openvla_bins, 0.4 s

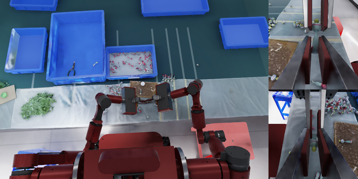R 89 74 1198, -75 26 60, -6 -94 33, 10. L 63 81 1219, 86 12 49, 6 94 -34, 9. Camera 1284, 1 -34 -94

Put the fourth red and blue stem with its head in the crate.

129 128 129 129 129 128 64 128 128 128 128 128 128 0
